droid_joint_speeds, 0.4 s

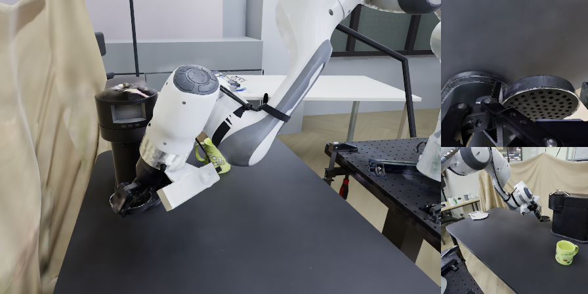R joints 11 56 -8 -81 -37 152 84, 796 11 76, 37 -35 -86, 72 69 3, 82. Camera 719 602 460, -16 -90 -39, -98 17 0

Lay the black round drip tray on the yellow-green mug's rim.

[0.08, -0.40, -0.11, -0.56, -0.12, 0.12, 0.14, 0.50]
